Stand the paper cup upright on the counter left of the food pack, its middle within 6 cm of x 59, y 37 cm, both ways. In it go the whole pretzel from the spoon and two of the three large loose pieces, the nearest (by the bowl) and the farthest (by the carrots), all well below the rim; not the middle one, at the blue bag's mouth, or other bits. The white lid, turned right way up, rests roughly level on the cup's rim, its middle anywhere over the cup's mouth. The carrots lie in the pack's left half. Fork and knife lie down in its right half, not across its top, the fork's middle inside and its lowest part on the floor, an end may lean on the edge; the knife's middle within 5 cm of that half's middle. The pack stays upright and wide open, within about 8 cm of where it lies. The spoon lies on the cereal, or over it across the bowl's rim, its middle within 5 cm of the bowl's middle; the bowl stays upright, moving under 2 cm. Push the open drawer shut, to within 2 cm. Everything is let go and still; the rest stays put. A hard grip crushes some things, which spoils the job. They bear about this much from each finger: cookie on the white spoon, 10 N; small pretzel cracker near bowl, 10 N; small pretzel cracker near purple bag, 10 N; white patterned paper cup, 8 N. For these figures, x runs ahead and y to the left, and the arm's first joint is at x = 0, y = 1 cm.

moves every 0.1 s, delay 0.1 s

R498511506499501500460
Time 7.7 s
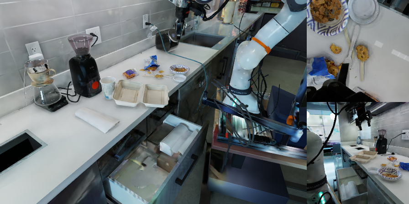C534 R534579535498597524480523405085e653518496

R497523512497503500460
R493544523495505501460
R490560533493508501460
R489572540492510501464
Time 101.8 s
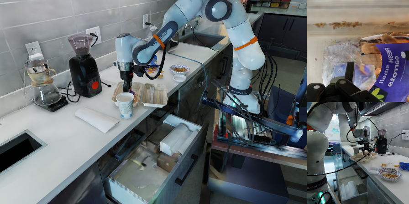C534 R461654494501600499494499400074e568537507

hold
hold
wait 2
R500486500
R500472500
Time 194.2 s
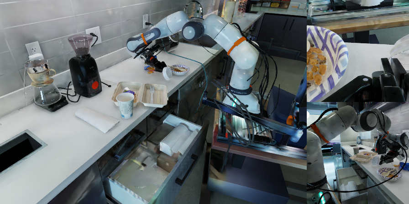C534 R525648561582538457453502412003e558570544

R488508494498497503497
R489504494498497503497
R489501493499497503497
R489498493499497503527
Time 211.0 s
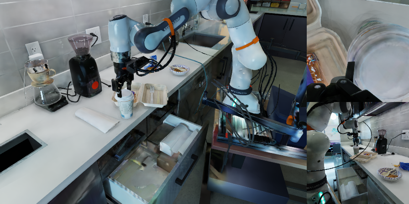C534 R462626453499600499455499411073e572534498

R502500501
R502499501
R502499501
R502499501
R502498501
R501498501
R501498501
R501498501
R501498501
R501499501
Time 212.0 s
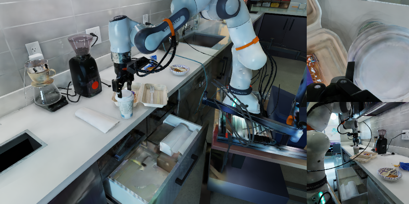C534 R462627453499600499455499411073e572534498

hold
hold
R501500500500500500514
R500500500500500500512
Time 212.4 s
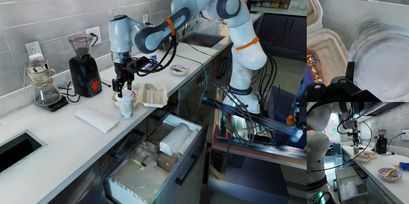C534 R463626453499600500455499411073e572534498

R500500500500500500512
R500500500500500500505
hold
hold
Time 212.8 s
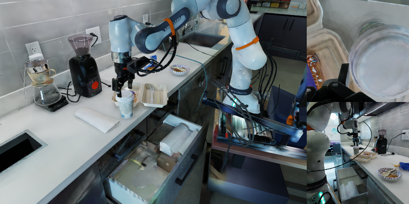C534 R463626453499600500455499411085e572534498

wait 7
R500488500
R500476500
R500466500
R501459500
R502468499
R502480498500500497500
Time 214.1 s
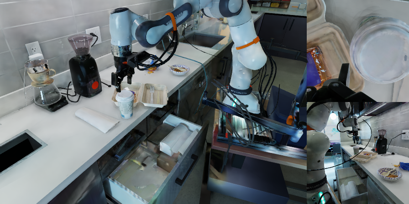C534 R462618454497600500455499411084e574532499

R503492496499499496500
R502499495499499496500
R502500495499499496500
R501500495499499497500
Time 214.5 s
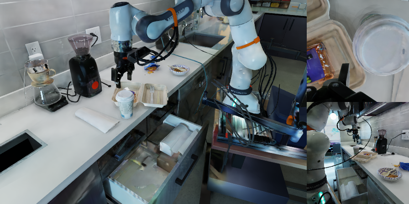C534 R463615455497600501454499411084e575531499

R500500494499499497500
R498500494
R498501495
R497501497
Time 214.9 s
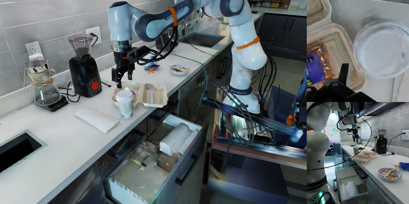C534 R463614454499600501455500411084e575532498

R498501499
hold
hold
hold
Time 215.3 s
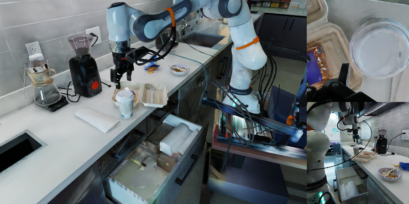C534 R462615453500600500455500411084e573533498

R502499501
R502499501
R502499501
R502499501
R502499501
R502499501
R502499501
R502499501
R502499501
R502500501
R502500501
R502500501
R502501501
R502501501
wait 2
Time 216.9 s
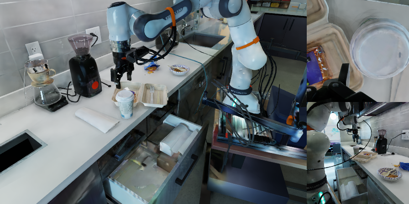C534 R463615453500600500455500410084e574533498

hold
hold
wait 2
R509501506499498501500
R521502511499495501500
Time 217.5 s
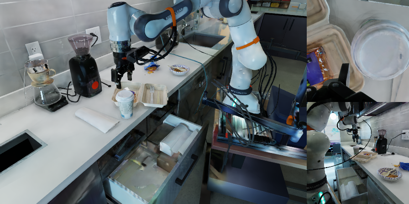C534 R464615453500600500456500410084e575531499

R541503520499490501500
R557502527500486501500
R572502534500483502500
R580502537500482502500
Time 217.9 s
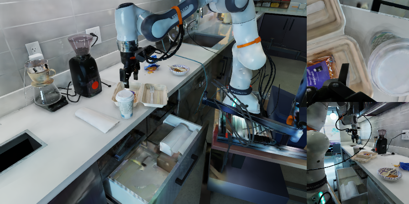C534 R474616458502600499464500407084e583526501

R585503540500481503500
R587504541501480504500
R586506540501480504500
R585508538501479504500
